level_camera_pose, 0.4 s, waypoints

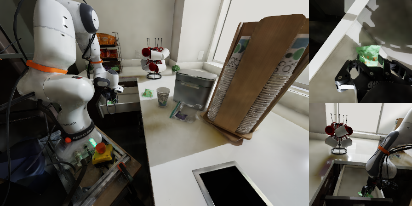R -413 547 831, -28 94 17, -73 -33 60, 70. Camera 412, 0 55 84, 100 -1 0
R397637458472594517427467560070

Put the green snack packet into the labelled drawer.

R399637457476595519425470559089
